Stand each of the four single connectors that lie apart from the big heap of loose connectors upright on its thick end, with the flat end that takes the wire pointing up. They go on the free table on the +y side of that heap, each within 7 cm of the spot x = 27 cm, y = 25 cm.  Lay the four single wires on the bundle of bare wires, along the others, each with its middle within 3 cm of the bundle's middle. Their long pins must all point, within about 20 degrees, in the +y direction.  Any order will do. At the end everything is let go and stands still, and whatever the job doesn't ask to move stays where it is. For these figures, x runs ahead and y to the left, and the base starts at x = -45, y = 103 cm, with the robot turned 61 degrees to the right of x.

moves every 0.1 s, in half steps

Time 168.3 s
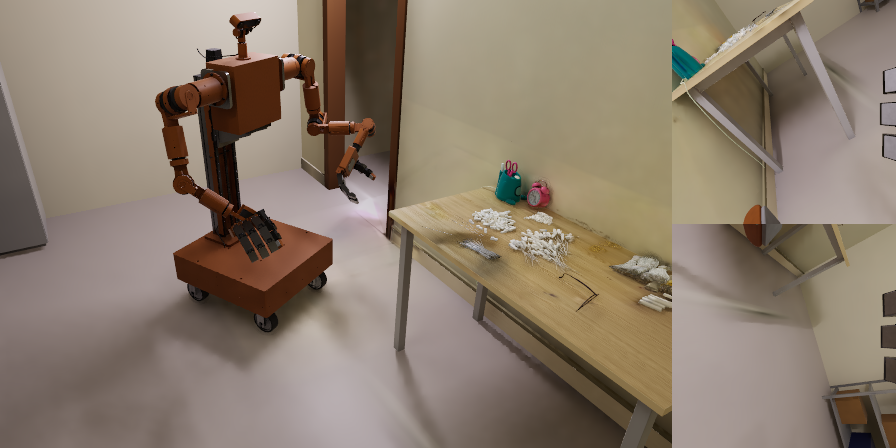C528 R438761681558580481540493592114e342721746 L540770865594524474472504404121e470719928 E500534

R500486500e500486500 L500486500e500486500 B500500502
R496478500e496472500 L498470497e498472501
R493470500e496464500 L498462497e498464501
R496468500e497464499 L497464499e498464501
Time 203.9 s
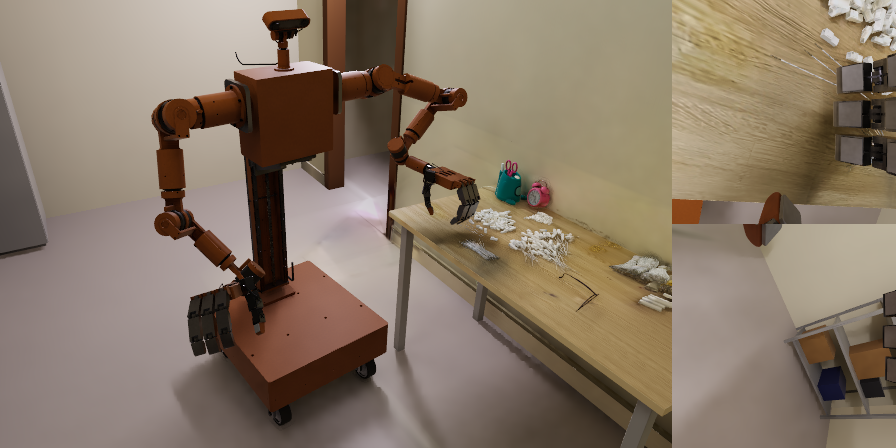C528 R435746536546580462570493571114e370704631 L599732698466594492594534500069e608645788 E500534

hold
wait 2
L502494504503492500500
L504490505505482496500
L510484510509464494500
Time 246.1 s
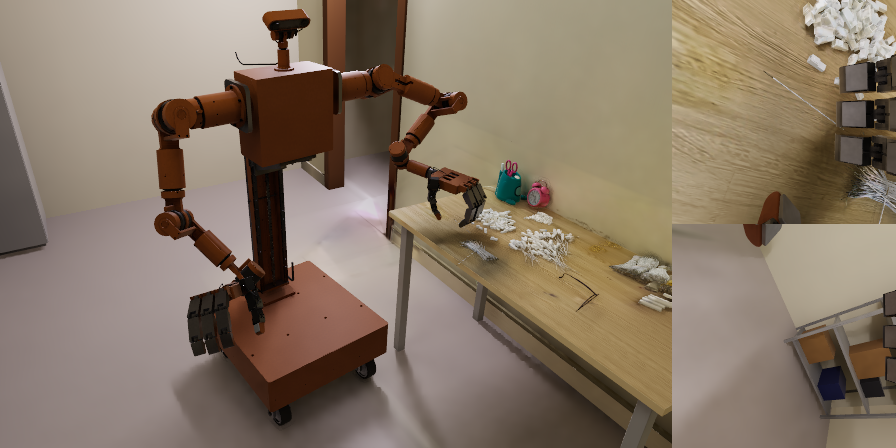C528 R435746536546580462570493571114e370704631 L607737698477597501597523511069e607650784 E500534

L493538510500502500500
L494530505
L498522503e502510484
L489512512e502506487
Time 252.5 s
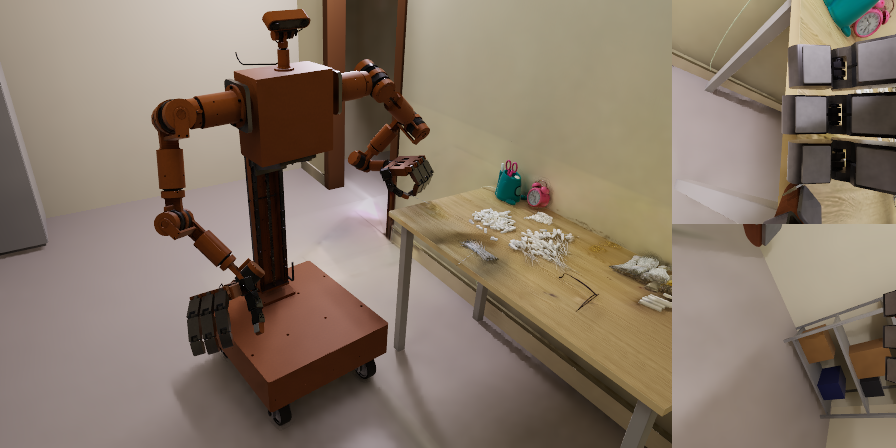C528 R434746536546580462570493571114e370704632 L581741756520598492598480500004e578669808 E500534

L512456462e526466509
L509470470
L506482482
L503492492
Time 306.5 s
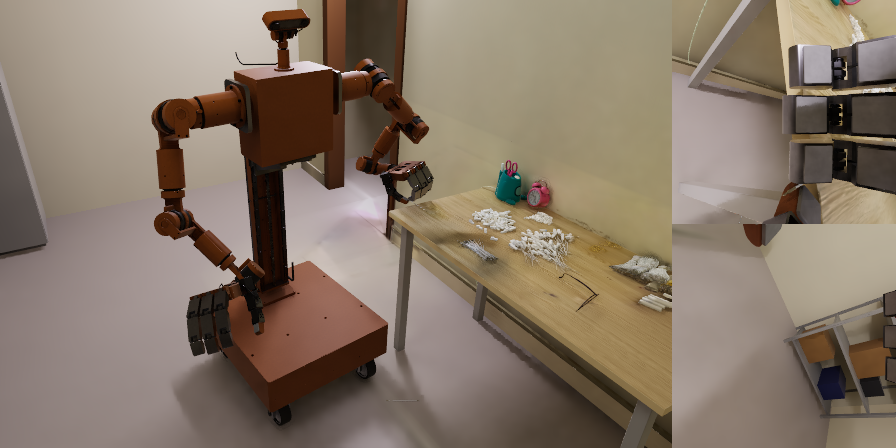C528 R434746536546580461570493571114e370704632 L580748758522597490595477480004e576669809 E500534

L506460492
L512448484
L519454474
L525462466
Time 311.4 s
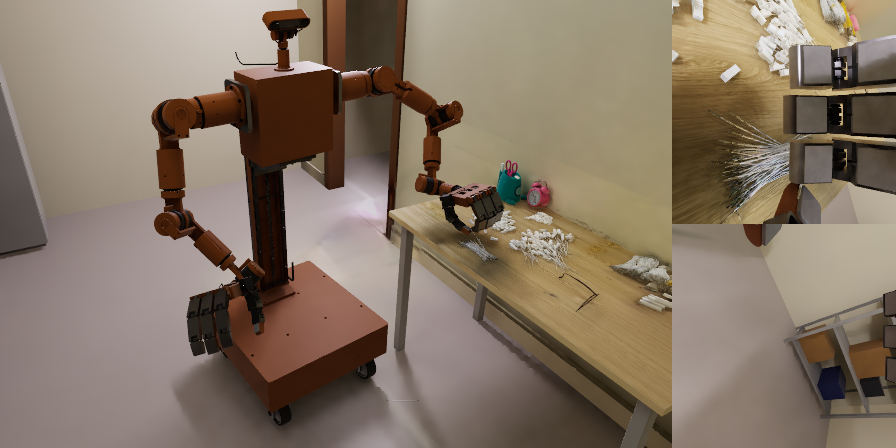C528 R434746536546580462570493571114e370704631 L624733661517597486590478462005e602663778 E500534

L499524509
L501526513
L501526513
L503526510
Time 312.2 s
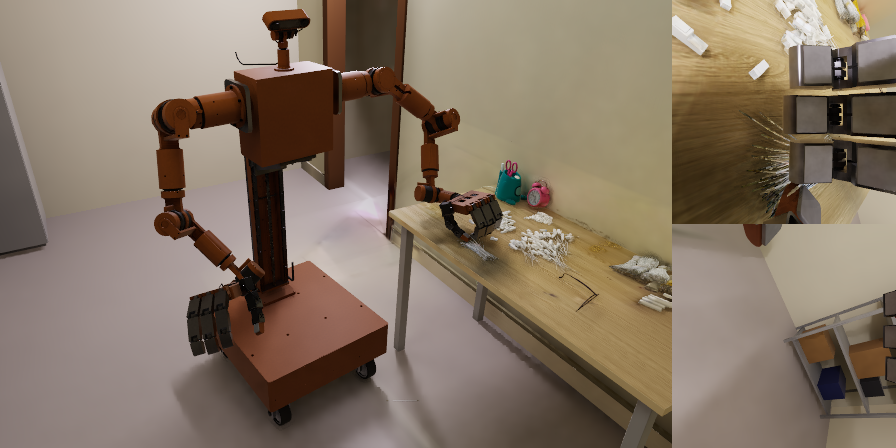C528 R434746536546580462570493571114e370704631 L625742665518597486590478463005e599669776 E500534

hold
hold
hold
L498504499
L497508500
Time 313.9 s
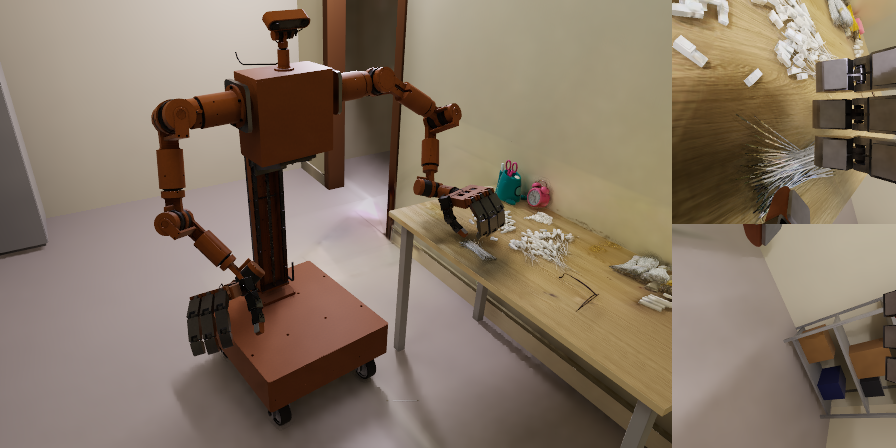C528 R434746536546580462570493571114e370704631 L624737667518597485590478463041e601665780 E500534

L500490503
hold
hold
hold
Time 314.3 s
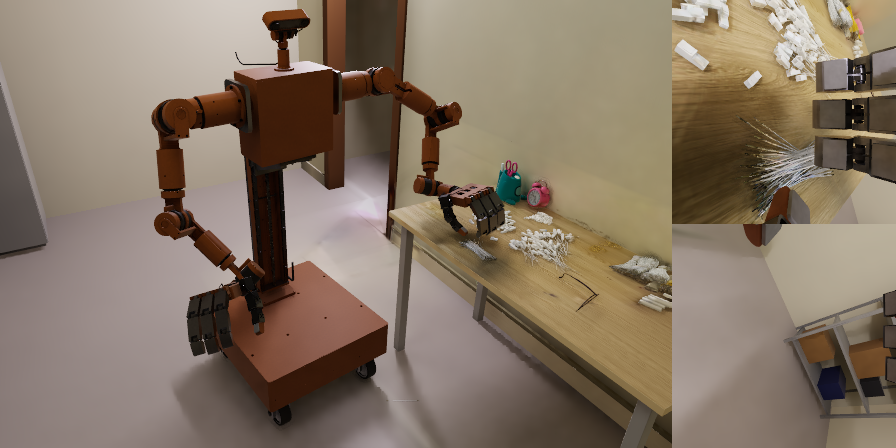C528 R434746536546580462570493571114e370704631 L624736667517597485590478463041e601664781 E500534

L501498506499492504529
L502496511498482506529
L504492522493460513509
L505488534492442519500
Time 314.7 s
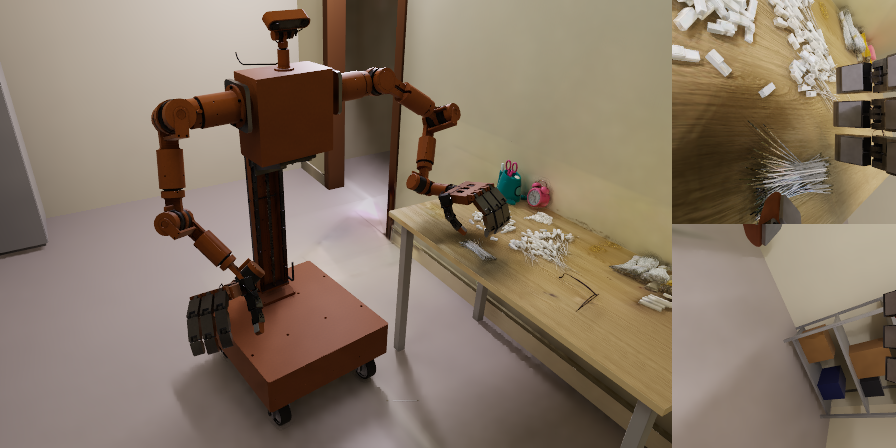C528 R434746536546580461570493571114e370704632 L626734670516598486597482484069e599666781 E500534

L505486541490430525500
L507484545487422528500
L504486545487420528500
L504488545486420527500
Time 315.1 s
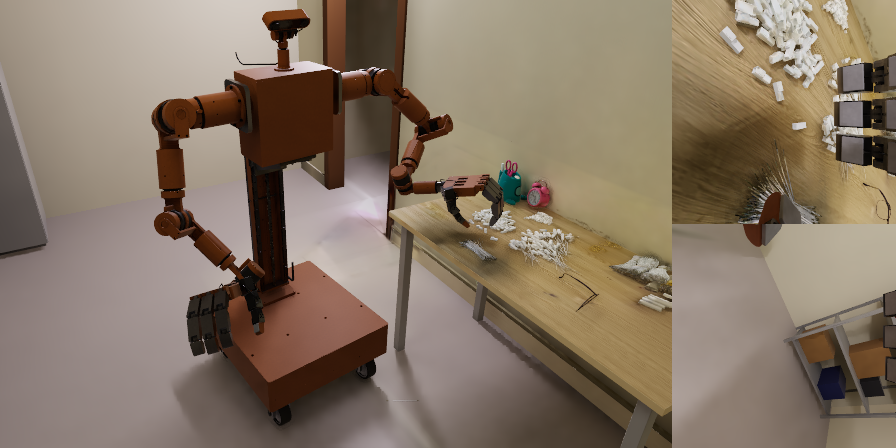C528 R434746536546580461570493571114e370704632 L628730680507598484592500540070e590678776 E500534

L506486543486418527500
L506486543487418525500
L505486541484420526500
L508486540485420524500e472524396
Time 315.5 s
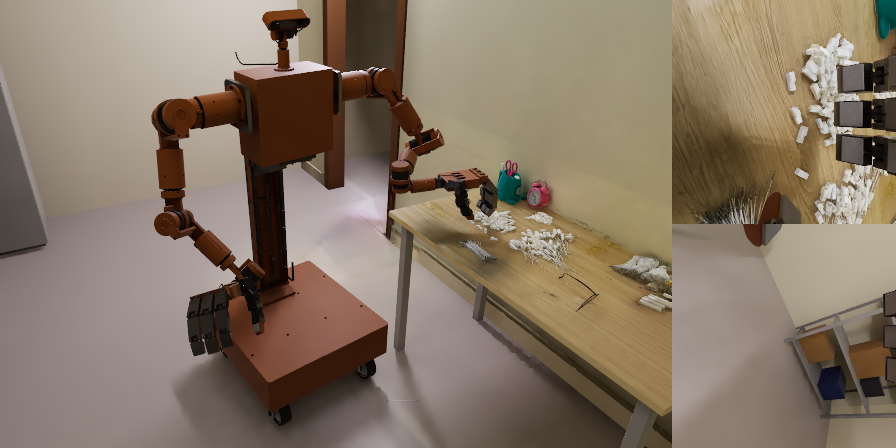C528 R434746536546580462570493571114e370704631 L629728690501597476551521583070e580689760 E500534

L507490537489428522500e482512406
L506488529489438519500
L504506518492460514500
L503522510497478508500
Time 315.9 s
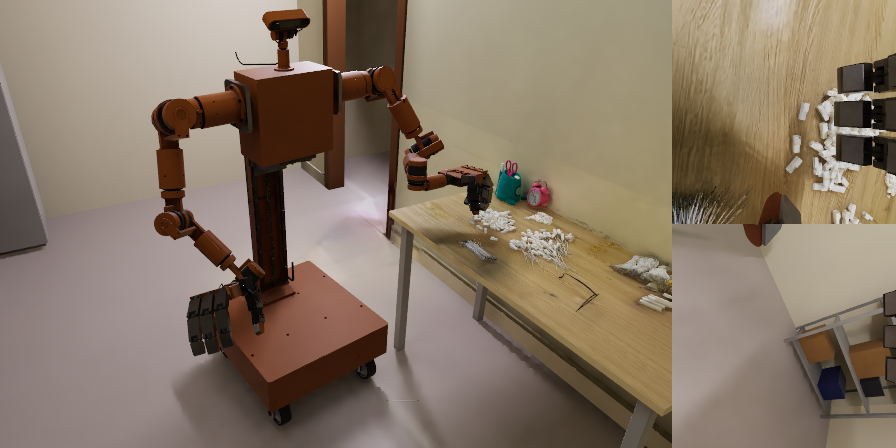C528 R434746536546580462570493571114e370704631 L631727696500595470514530594070e577690745 E500534

L499528504498490503500e469516488
L499526502e467518498
L499514502
hold
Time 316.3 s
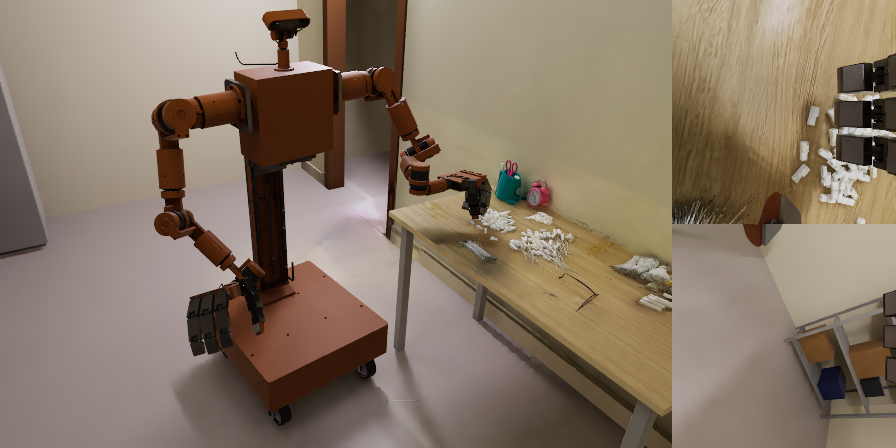C528 R434746536546580462570493571114e370704631 L631731696499595469511531594070e573693744 E500534

hold
hold
L501514496503500500500
L500526490503498500500
L500530490
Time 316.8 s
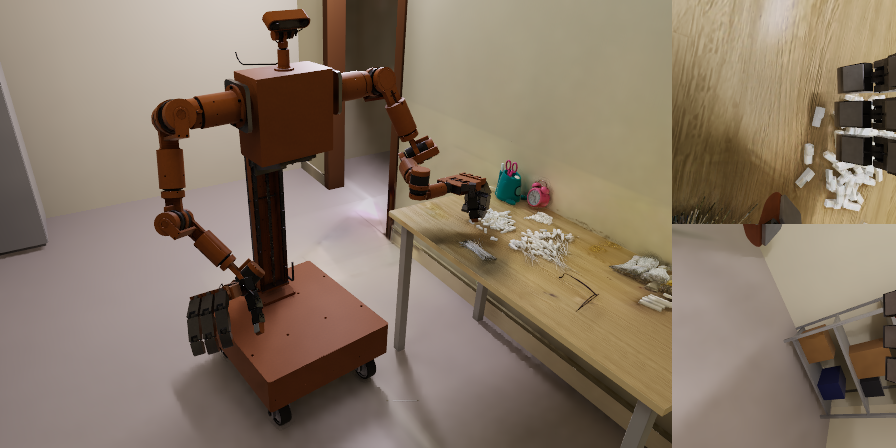C528 R434746536546580462570493571114e370704631 L631735696500596470510530595070e571693742 E500534

L500528493503498500500
L500524497
L498518499
L493510493
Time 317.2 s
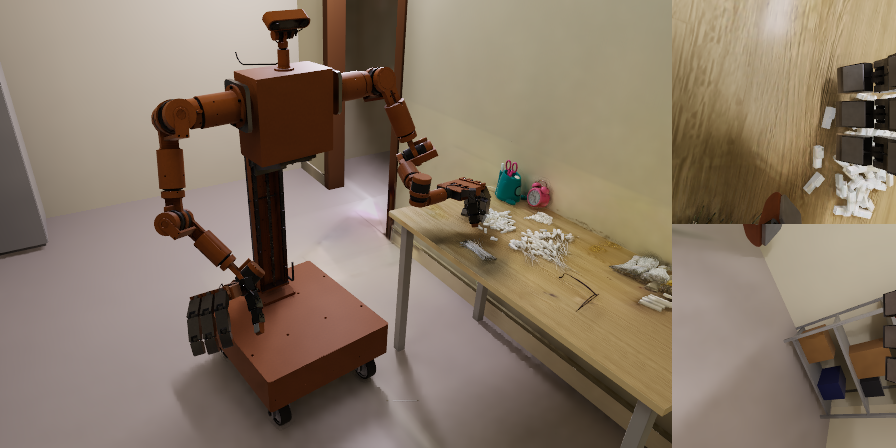C528 R434746536546580462570493571114e370704631 L631740695501596471509528595070e568694740 E500534

L485504487
L470502476
L459500468
L457500467
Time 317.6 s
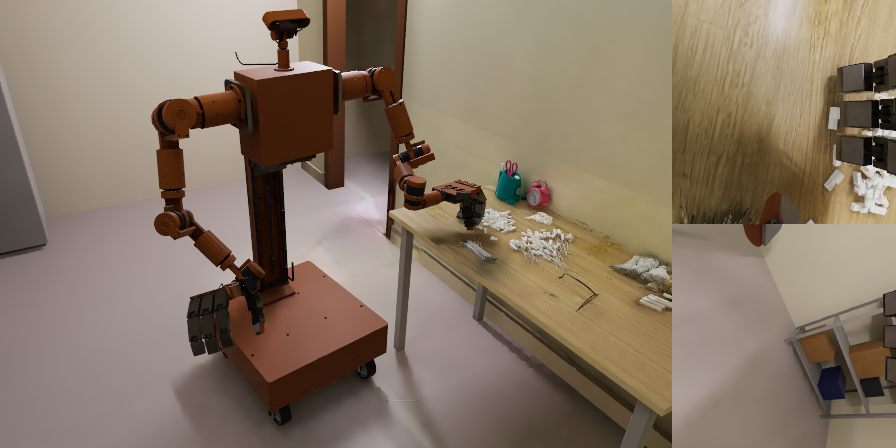C528 R435746536546580462570493571114e370704631 L625740690500596472509528595070e564694735 E500534

L463500469e464504471
L474500478e468504479
L482502487
L492490494
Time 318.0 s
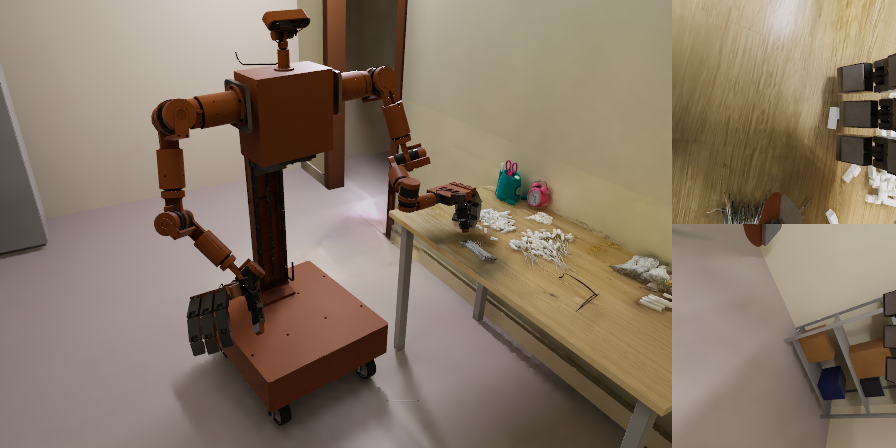C528 R435746536546580462570493571114e370704631 L620740685500596471509529595070e560694731 E500534

L498476499
L504476505503508500500
L506482512507516497500
L511492523515530496500e515512568
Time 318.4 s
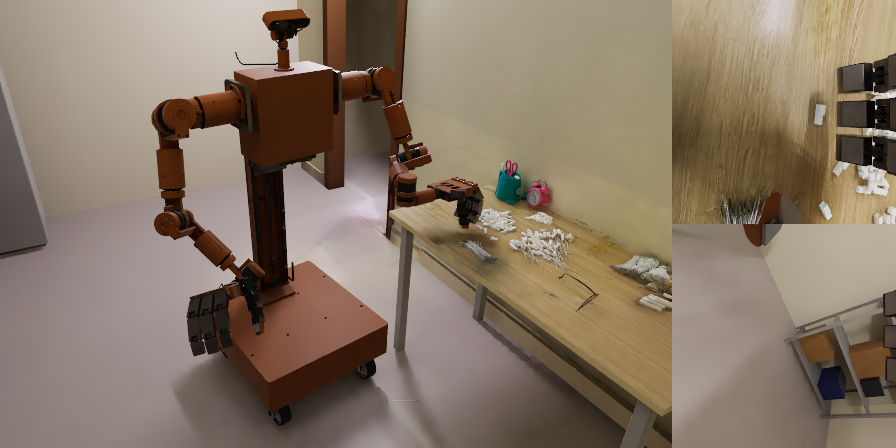C528 R434746536546580461570493571114e370704631 L620736687498597475518525595070e563695737 E500534

L513504534522542496500e524512594
L515508541525550493500
L516510543526552494500
L514510542526550494500
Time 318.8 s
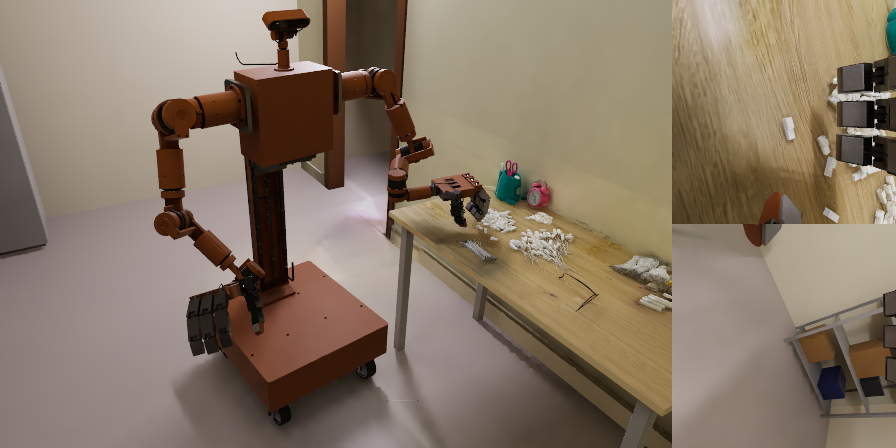C528 R434746536546580461571493571114e370704632 L624737694497600494551506586070e571694758 E500534

L514508539525546496500
L509506531520536497500
L510504524515528496500
L507504517511520498500
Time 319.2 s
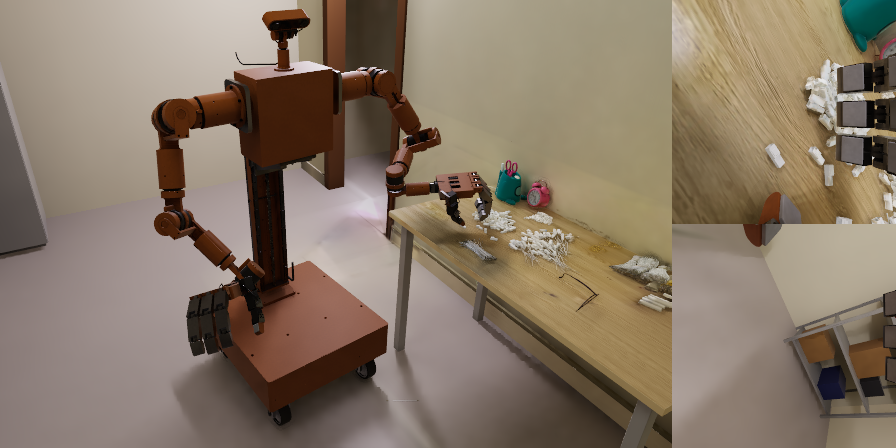C528 R434746536546580461570493571114e370704632 L626738700500600508571494570070e579688773 E500534

L505502511506512499500
L502500504503506500500
Le510494497
hold
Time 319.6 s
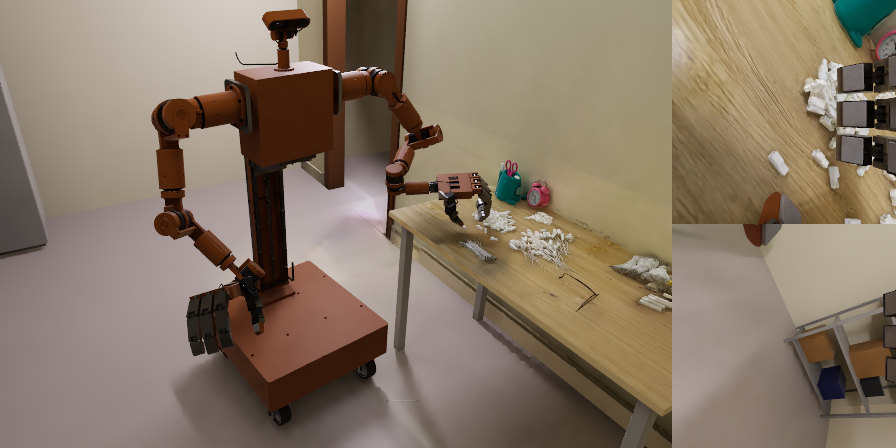C528 R434746536546580461570493571114e370704632 L625739701500599511574493567070e581686776 E500534

hold
hold
hold
hold
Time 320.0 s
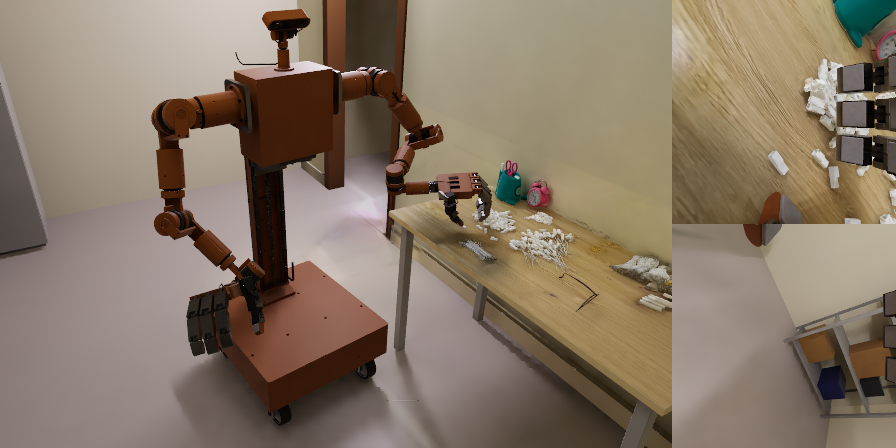C528 R434746536546580461570493571114e370704632 L625739701500599511574493567070e581686776 E500534

L500500500500500500460
L500500500500500500460
hold
L500500500500500500493
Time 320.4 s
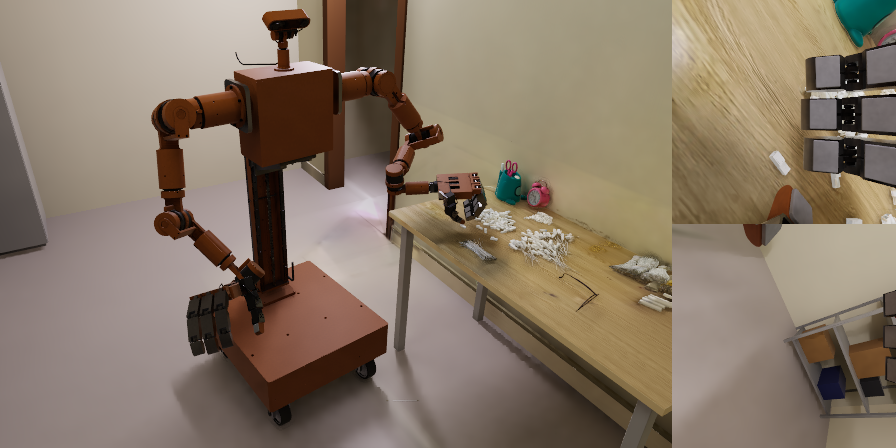C528 R434746536546580461570493571114e370704632 L625739701500599511574493567025e581686776 E500534

hold
hold
hold
hold
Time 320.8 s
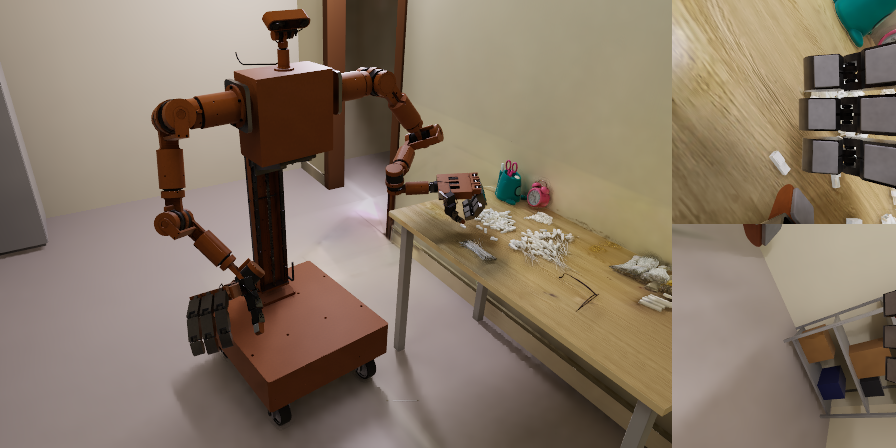C528 R434746536546580461570493571114e370704632 L625739701500599511574493567024e582686776 E500534

hold
hold
L503512507500504500500
L506524512498510499500
L508532516500512500500
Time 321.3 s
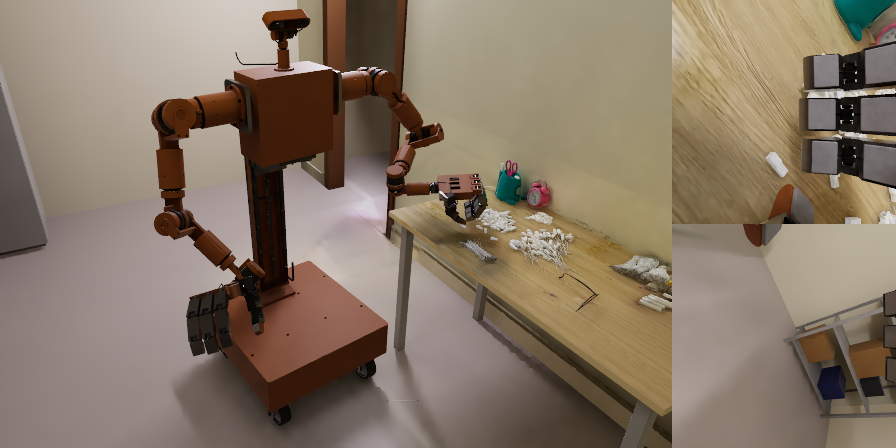C528 R434746536546580461571493571114e370704632 L626741702501600509577494564024e582685777 E500534

L507538517502510501500
L505530511
L499524504
L499512502
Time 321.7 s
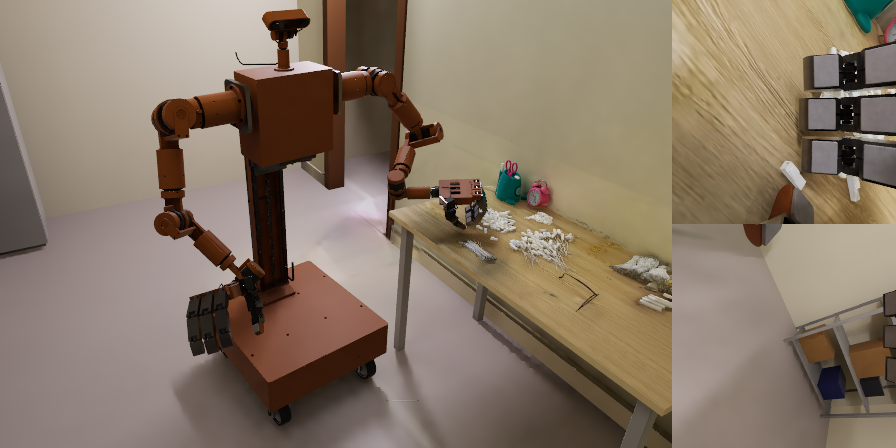C528 R434746536546580461571493571114e370704632 L628747704501600509579493561024e582684780 E500534

hold
hold
hold
L500502500500502500491
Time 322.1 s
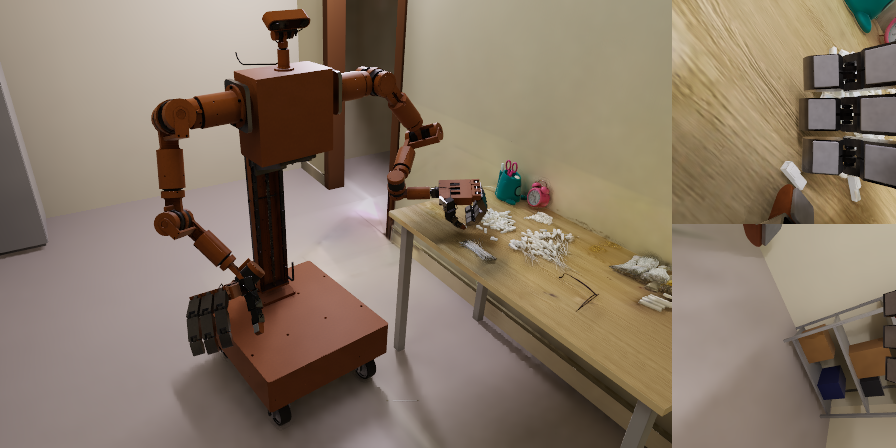C528 R434746536546580461571493571114e370704632 L627747704501600509579493561018e582684780 E500534

L500504500500502500491
hold
hold
L500492500
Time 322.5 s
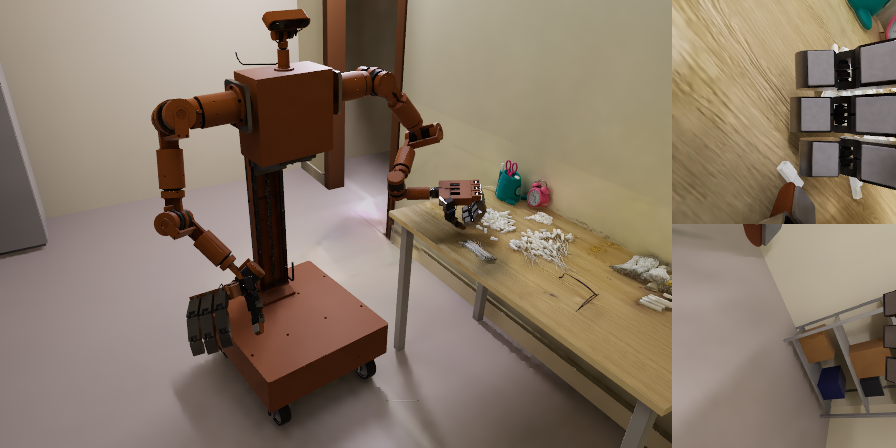C528 R434746536546580461571493571114e370704632 L627748704501600509579493561014e582684780 E500534

L500484500
L500472500
L500464500
L500472500
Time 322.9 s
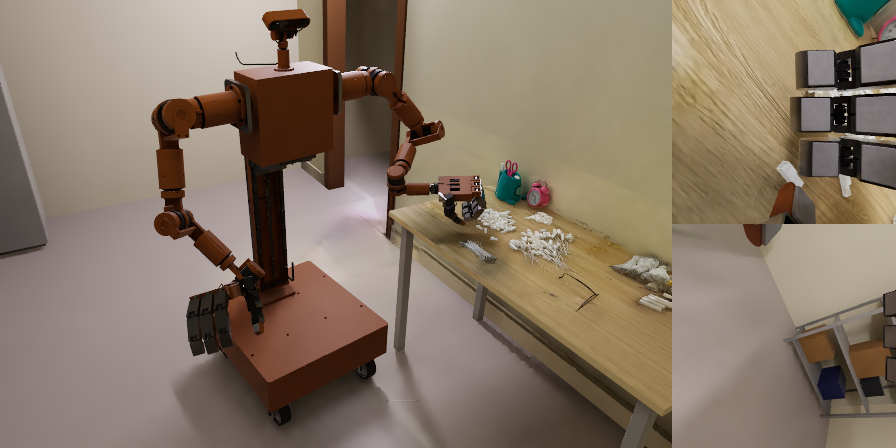C528 R434746536546580461571493571114e370704632 L627743704501599510580493560014e584682781 E500534

L503482500
L503492500
hold
hold
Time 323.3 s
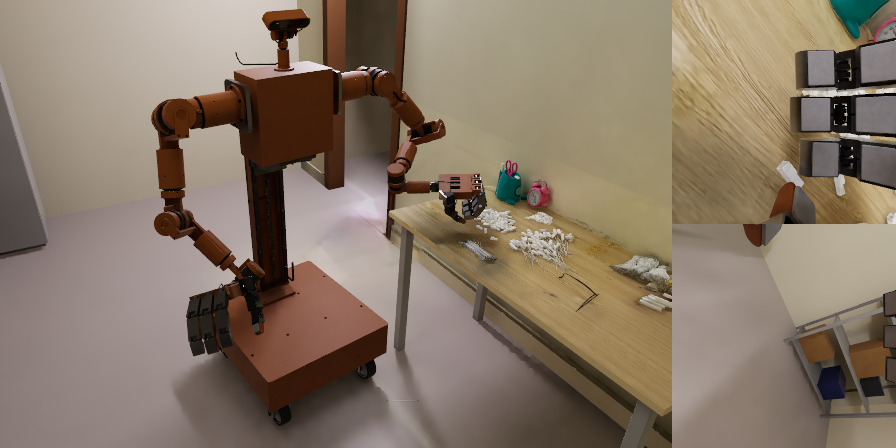C528 R434746536546580461571493571114e370704632 L627741704501599510580493560014e585681782 E500534

hold
L489498505500510500500
L477498511500520500500
L453494521500542500500
L428494532500564500500
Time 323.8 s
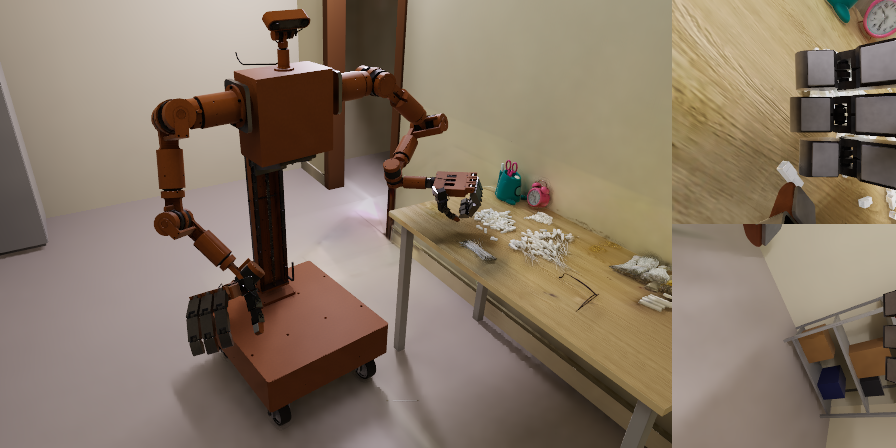C528 R434746536546580461571493571114e370704632 L620740706503600508591494541014e589672790 E500534

L412492543503580500500
L405490547504588498500e553378553
L403492549502590497500e548388529
L405492547502590497500
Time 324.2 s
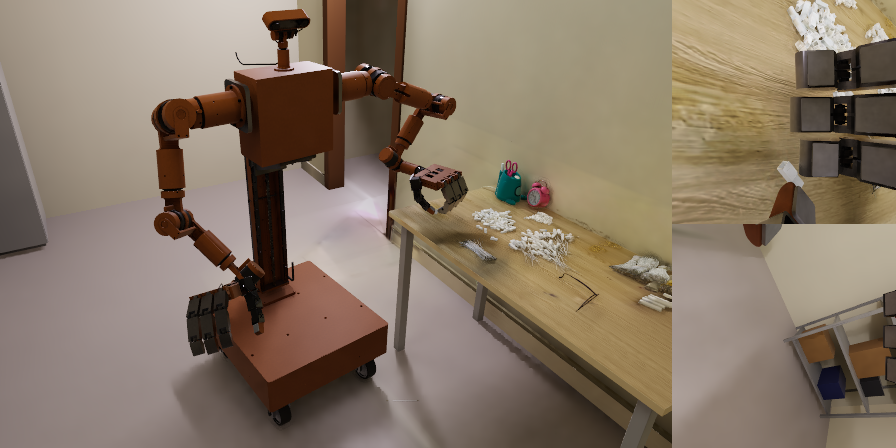C528 R434746536546580461571493571114e370704632 L599738714507600504597494478014e598650801 E500534

L403494546502590497500
L402496548502590497500
L403498546502590497500
L401500545500592497500
